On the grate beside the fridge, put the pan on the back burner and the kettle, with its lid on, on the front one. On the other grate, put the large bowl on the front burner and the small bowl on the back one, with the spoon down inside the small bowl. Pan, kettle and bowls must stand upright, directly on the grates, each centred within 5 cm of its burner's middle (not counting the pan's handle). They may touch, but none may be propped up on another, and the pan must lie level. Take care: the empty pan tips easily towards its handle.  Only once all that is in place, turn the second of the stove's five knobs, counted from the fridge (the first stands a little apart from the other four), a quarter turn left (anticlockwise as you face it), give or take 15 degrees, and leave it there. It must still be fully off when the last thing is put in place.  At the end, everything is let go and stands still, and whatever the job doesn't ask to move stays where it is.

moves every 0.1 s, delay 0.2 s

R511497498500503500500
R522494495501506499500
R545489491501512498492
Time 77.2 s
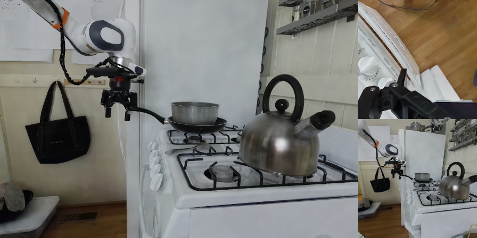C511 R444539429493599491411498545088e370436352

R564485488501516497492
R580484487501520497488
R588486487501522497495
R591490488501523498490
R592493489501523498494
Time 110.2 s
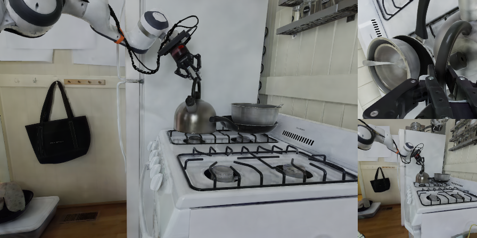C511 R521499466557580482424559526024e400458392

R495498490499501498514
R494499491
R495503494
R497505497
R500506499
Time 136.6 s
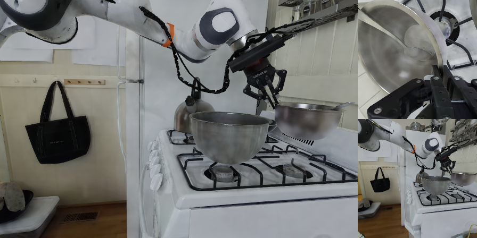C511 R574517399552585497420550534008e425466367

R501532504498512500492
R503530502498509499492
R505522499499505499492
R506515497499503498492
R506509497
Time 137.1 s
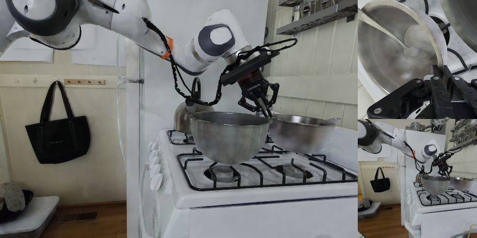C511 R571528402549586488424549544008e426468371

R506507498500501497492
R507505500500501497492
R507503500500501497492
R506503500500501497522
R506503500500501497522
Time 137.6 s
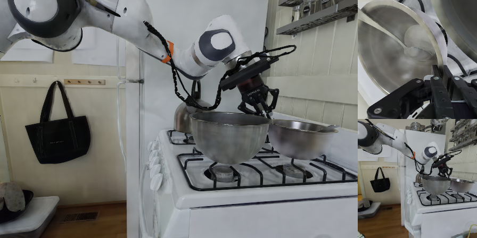C511 R571531401548587487425549544008e426469372

R506503501500501497521
R506503501500501497511
R504505501
R503506501
R501505500
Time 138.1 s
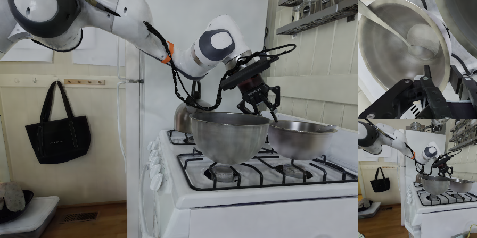C511 R572530400550586486426550545030e426469372

R501503500
hold
hold
hold
hold
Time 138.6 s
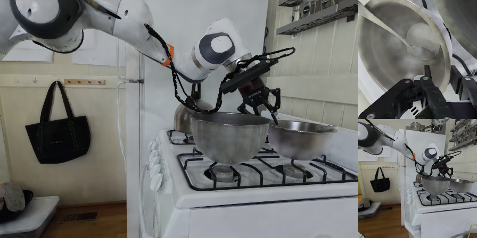C511 R573532401551585486427551545030e426470372

R493489502
R487478503
R476462506498499501500
R465450507496498502500
R451443507485492506500
R441441507474486509500
R427449506466481510505
R418459506464478510505
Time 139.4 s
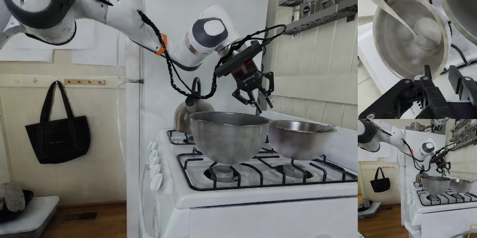C511 R567517404552583482425555538030e420464373

R406478500465477508507
R396493494468476506500
R388504488470476505505
R382509485471476505500
R380513487472474504500
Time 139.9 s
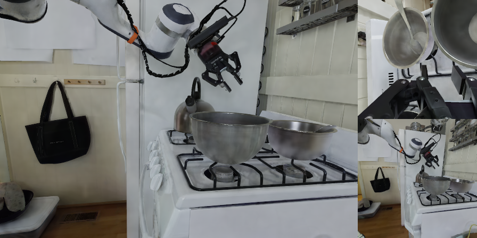C511 R546504411555575463419559497038e405452375

R380516490473473503500
R383523494473471501500
R387527496473470499500
R394535499473469497500
R400541502474468496500
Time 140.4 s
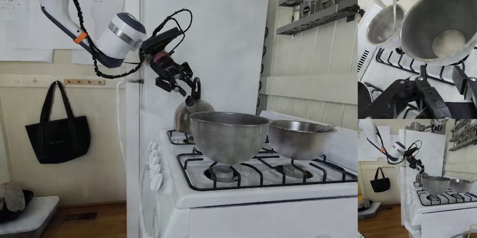C511 R509508413567561458426548452040e379438362

R409548506476466494500
R416553510478465494500
R425558513479465494500
R432562516479465493500
R453569520481466493500
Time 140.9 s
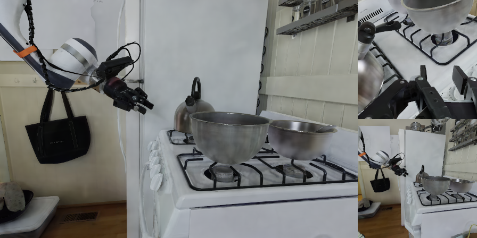C511 R472528420586545476462526411040e363436350

R472576524483468494500
R495576525486474496500
R511575526489480498500
R518562524492486499500
R522549520495491498500
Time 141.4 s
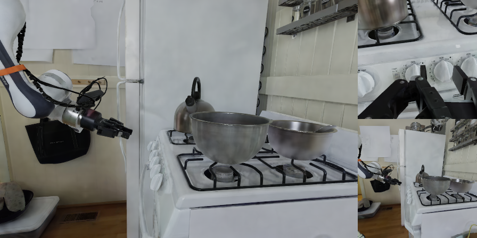C511 R457552428593535507505506400040e365436357

R519529514497496498500
R514515509
R510504506
R508498503
R507496501500501497500
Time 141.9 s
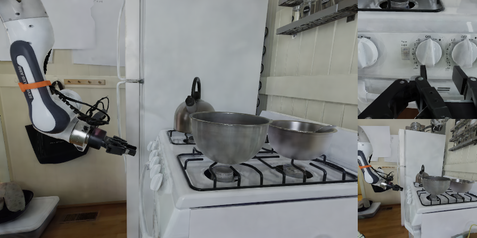C511 R460568433592537515516501401040e378440371

R507496500500501497500
R506498500
R504499501
hold
hold
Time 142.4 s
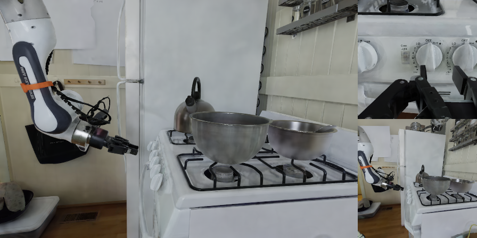C511 R462567434593535515515500401040e379440372

hold
hold
hold
hold
hold
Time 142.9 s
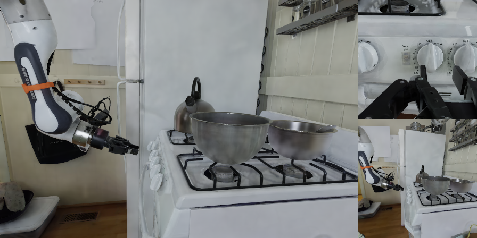C511 R463567434593534515515500401040e380441373

R509504503
R519508507
R528512510
R534516510
R532517508
R528516506
R518512505
R509508504
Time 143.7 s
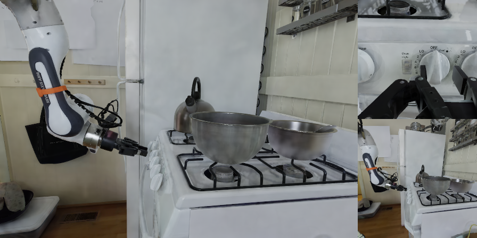C511 R472570437593533514515500401040e385443377

R504505503501499501460
R502502502501499501460
R501501500500499501463
R501501500500500501473
R501500501491496500483
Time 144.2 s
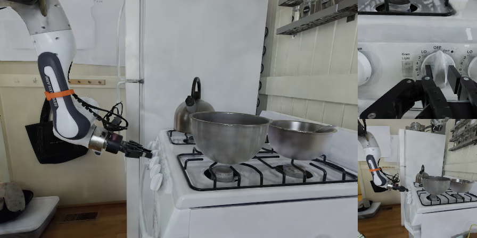C511 R475572438593534514515500401022e389445379

R501500501482493498483
R501500501467487496483
R501500501456483494490
R501501501446480492490
R501501501439478491490
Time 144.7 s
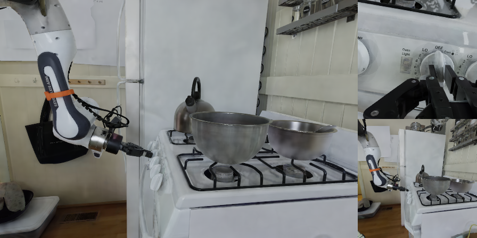C511 R475572437593533515522481404018e388445379

R501501501436477490490
R501500501434476490490
R501500501438478491490
R501500501442479492490
R501500501453483494490
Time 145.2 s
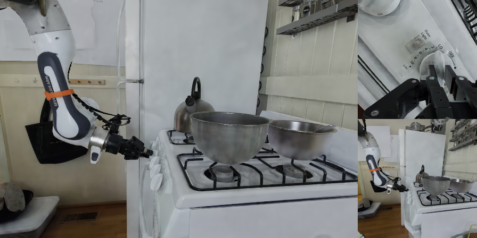C511 R475572437593533515536420452017e388445380

R501500501462486495490
R501500501475491497490
R501500501485495499490
R501500501492497500521
R501500501495498501521
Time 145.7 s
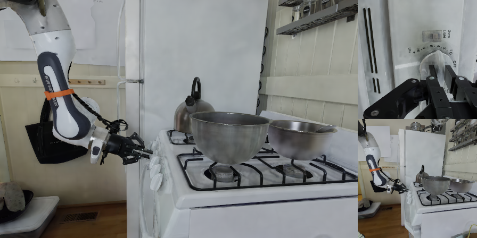C511 R475573437593533515533406502017e387445380

R501500501496499501521
R499500501496499501512
R488497500497499501500
R477493498
R465488494
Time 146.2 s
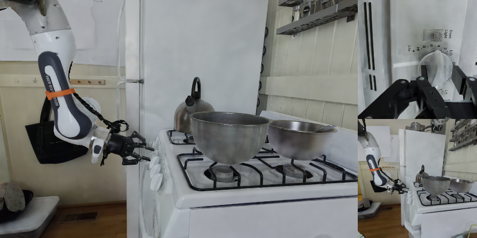C511 R476572437593534515533406508038e387445380

R455482488
R454478486
R458476484
R472479485
R484483485
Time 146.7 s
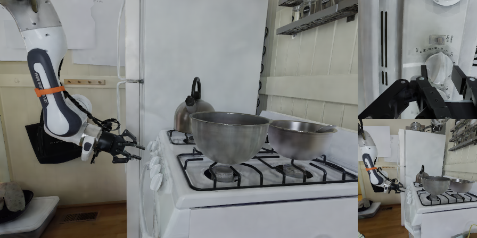C511 R465571439592536516535407509038e382443378

R492487487500502498500
R495491488500502498500
R496492489
R496493490
R497493491
